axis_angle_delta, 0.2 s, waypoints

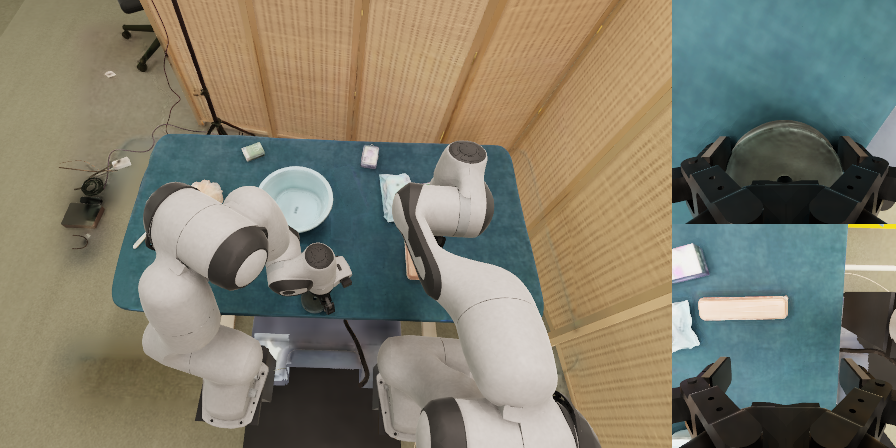R 326 -255 304, -4 -2 -100, -100 -2 4, 85. L 232 23 8, 0 0 -100, -87 -50 0, 85. Camera -129 -24 1196, 46 1 -89, 6 -100 2

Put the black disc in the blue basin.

left position: 0.3 -0.2 0.1; rotation: 0.12 -0.98 -0.16 0.2
